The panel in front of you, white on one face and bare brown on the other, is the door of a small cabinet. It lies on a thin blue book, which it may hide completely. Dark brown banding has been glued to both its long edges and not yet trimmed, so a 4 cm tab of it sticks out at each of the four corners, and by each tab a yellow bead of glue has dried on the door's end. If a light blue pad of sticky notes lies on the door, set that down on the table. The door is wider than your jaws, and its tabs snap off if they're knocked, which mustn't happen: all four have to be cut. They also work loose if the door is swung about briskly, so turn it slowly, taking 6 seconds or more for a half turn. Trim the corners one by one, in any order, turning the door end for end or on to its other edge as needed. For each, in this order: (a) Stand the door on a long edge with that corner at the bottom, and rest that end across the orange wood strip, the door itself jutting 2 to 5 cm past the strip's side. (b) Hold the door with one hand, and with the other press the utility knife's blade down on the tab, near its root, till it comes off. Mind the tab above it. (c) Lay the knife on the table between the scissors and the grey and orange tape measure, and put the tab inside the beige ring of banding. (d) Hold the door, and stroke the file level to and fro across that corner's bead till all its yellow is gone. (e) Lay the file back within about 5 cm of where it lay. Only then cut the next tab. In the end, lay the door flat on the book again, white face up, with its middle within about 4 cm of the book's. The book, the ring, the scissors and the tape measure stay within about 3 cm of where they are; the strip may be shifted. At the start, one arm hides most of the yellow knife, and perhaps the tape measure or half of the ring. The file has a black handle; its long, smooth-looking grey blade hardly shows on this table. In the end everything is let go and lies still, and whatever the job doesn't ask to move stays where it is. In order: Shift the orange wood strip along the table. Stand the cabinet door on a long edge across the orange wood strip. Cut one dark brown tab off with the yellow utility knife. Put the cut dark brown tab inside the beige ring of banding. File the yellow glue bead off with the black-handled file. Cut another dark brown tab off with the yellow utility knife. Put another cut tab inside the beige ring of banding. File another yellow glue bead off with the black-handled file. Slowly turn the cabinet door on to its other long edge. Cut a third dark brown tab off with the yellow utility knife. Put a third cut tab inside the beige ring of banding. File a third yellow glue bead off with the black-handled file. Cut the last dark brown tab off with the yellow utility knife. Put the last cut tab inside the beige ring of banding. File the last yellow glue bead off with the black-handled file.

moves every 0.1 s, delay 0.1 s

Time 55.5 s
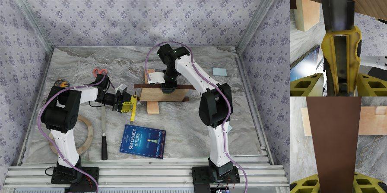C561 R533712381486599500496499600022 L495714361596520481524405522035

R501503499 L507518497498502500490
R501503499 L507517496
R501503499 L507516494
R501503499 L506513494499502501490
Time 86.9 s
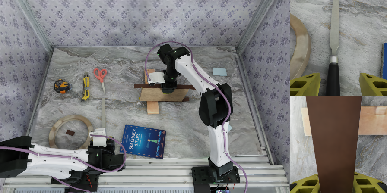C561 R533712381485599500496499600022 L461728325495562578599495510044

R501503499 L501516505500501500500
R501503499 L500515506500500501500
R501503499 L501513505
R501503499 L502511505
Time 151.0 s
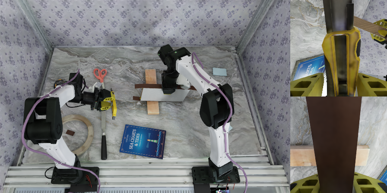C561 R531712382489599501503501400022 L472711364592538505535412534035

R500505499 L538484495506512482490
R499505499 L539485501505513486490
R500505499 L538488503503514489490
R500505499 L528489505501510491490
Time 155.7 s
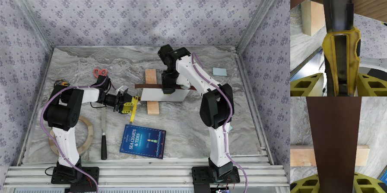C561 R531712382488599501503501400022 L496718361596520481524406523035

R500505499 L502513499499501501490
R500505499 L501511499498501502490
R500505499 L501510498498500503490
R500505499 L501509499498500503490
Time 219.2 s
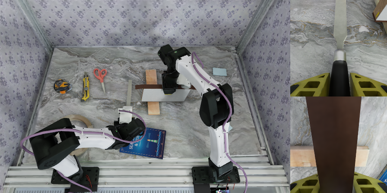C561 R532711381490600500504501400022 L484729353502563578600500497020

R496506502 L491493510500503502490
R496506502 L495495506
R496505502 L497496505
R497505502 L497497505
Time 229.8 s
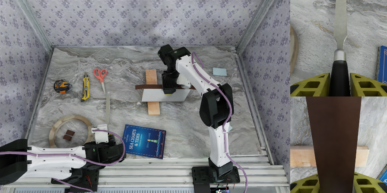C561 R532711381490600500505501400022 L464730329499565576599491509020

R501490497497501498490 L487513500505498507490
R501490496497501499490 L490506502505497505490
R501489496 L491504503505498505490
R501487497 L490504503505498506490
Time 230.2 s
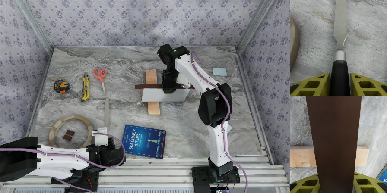C561 R531711382491600499505499400022 L463735328498566575599492509020

R501486497 L488505502505498507490
R501485498 L486505502505498508490
R501484498500501499490 L485505501504498509490
R501483499 L485505500503498509490
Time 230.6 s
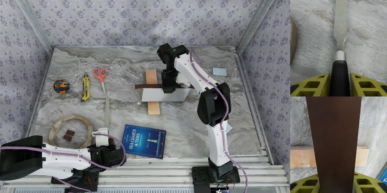C561 R531711382492600497505498400022 L462736328497564576599493509020

R501483499 L484505499503499509490
R501482500502501500490 L483505498502499509490
R501482500 L483504498502499509490
R501482500 L485503498501499509490
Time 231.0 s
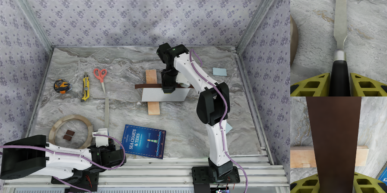C561 R531711382492600497505497400022 L461737329497564577599494509020

R501482500 L485503498501499509490
R501482500 L485503498501499509490
R501482500 L486503499501499509490
R501483500 L487502499501499507490
R501484501 L489501499501499506490
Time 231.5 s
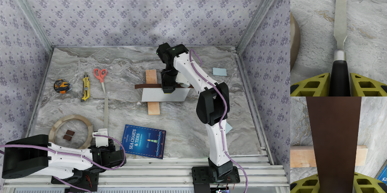C561 R531711382492600496505496400022 L461738329495563578599497509020

R501488502503501501490 L491501499501499505490
R501490502 L494500499501499503490
R501492501 L497499500
R501492501
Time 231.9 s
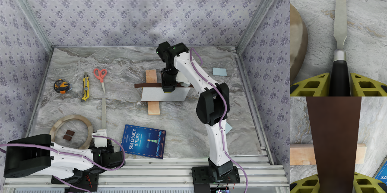C561 R531709382492600496505496400022 L458738328491562578599501511020

R500493501
R500493501 L501499501
R501493501 L502499501
R500493501 L502499501
R500494501 L502499501
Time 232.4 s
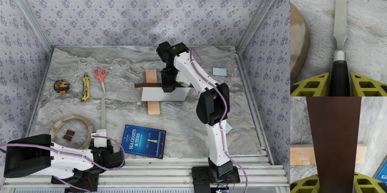C561 R531708382492600497505497400022 L458738328491562578599501511020

R500497501 L502499501
L502499501
R500502501 L502499501
R500502501 L501499501
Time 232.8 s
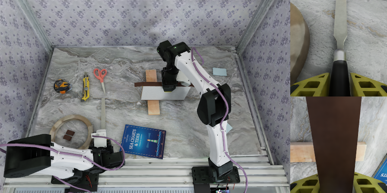C561 R531707382491600498505499400022 L458738328491562578599501511020

R500502501 L501499501
R500502501 L502499501
R500502501
R500502501
R500502501
R499502501
R499502501
R499502501
R500502501
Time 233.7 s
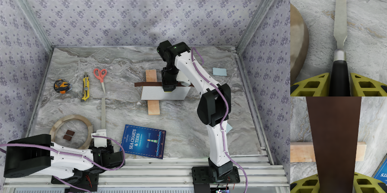C561 R531707382491600498505499400022 L458738328491562578599501511020

R500502501 L500500500499500500523
R500502500 L500500500499500500523
R500502500 L500500500499500500519
hold
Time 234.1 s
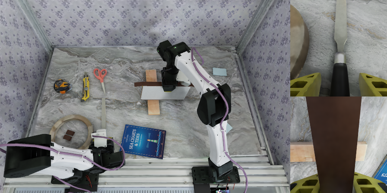C561 R531707382491600499505499400022 L458738328491561579599501511042

R500502500
R500502499
L500500499
R500501498500499501490 L500499499
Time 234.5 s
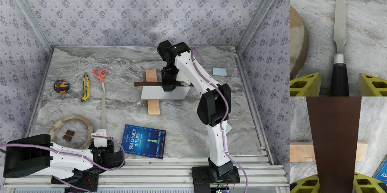C561 R531707382491600499505499400022 L458737328492561579599500510042

R499499497502497502490 L498496498
R498497495504496504490 L497494498
R497489494508494507490 L495491498
R495481495511492510490 L494489498498500503500
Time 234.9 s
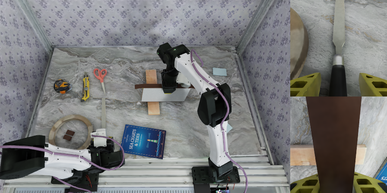C561 R531710380491600498506498400022 L459736329493561579599498510042

R491475495514490513490 L494483498498500504500
R488475496515488514490 L494479497498500505500
R486477496515487515490 L496470498497501504500
R485479498514487515490 L496465498497501504500
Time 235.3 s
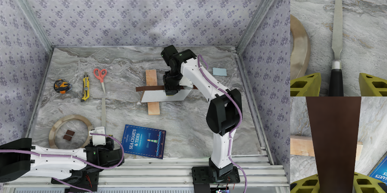C561 R532705376484599506513508401022 L459729329495561579599496510042

R484479499515487516490 L498466501495503501500
R483478500516486517490 L498471503493505499500
R483476499517486517490 L500479506490508495500
R482474500517486517490 L506484506489512491500
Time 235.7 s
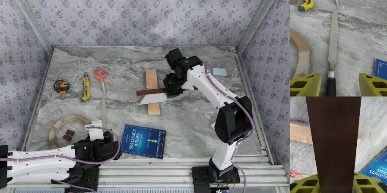C561 R531703372474596512522518404022 L460716331499561579599489510042

R482473502518486518490 L513487506488516488500
R481473503518486518490 L521487506489518486500
R482473503518486519490 L528484507490519483500
R481473503519486519490 L532481508492520481500
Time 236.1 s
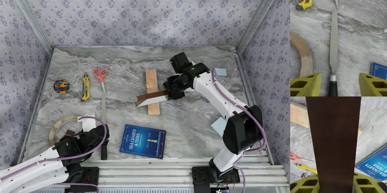C561 R529699368462591518529530409022 L457712335508568573598480508042

R481473504520486520490 L534479508493520479500
R480472504520485520490 L535477508494520477500
R479472505521485520490 L536473509495520476500
R479471505522485521490 L536470510497520475500
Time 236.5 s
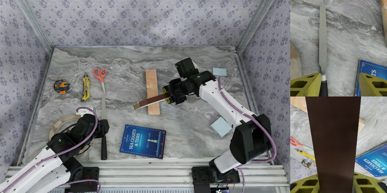C561 R528698364450584522534543416022 L460708338526572564593464502042

R479471505522485521490 L536468511497520475500
R479469504523484521490 L536466511497520475500
R478467505523484522490 L536462512497520474500
R478467504524484522490 L536458513498520473500
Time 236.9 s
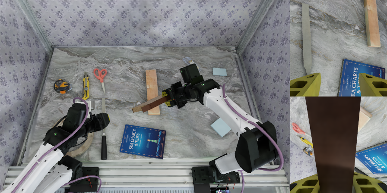C561 R526698361439575524536554424022 L463703341543571556586449498042

R478466504524483522490 L535456513498521471500
R478464503525483522490 L534455513498521470500
R478462503526483523490 L533456510498521469500
R479461502526483523490 L533457507498521469500
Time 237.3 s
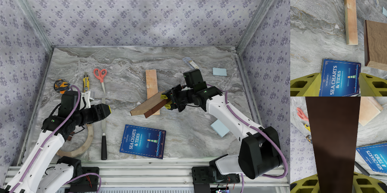C561 R525698359430567525536563432022 L467696346560565546574433497042

R479460500527483523490 L532460502498521468500
R480459500527482523490 L531463500498520468500
R481458499528482523490 L529468498497520468500
R482457498528482524490 L527471497497519468500
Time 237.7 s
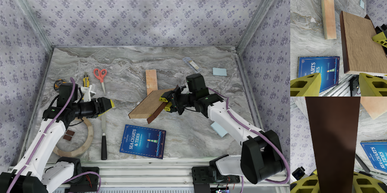C561 R523697356420555524534574442022 L473691348579552533556418494042

R482457496528482523490 L525475497496518469500
R483456495528481523490 L522480495495517470500
R483455494529481523490 L519487494494516473500
R485455493530481523490 L516490493495515475500
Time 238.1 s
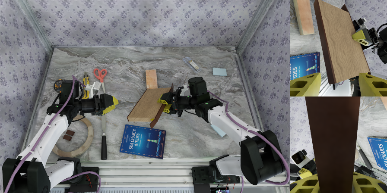C561 R520695354412542521528583453022 L478687349592533522535407494042

R486458491530481522490 L513489494496513478500
R487461490529482522490 L511489493498513480500
R488465490527482521490 L510487493499512483500
R489470490526483520490 L509488492499512485500
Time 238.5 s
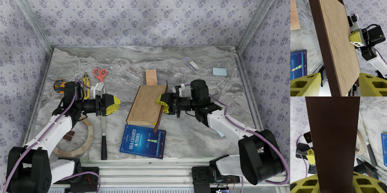C561 R518691351404524516519594470022 L481688350597517515518402499042

R491476490524484518490 L508488490499512487500
R492480489523485517490 L507490489499512489500
R494484490522486515490 L507491489499512490500
R495486490521488513490 L507493488500511491500
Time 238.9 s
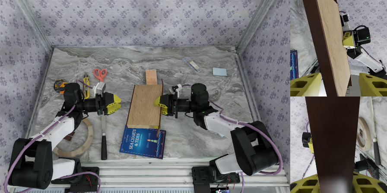C561 R516692350401513509511597479022 L482687351599509513509400500042

R496484491519490511490 L506495487500511493500
R497484492518491510490 L506497486501511494500
R498486493517492509490 L506500485501511495500
R498489494515494507490 L506503485500510496500
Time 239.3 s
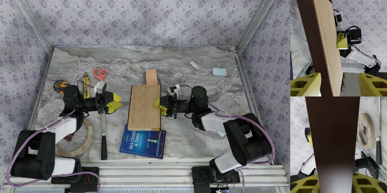C561 R515692349400507505506599486022 L482687351599503511503400501042

R499490494513495506490 L505505484500510497500
R499488495512495505490 L505505484501510498500
R499488496512496505490 L505508485501510498500
R499490496511496504490 L505508485500509499500
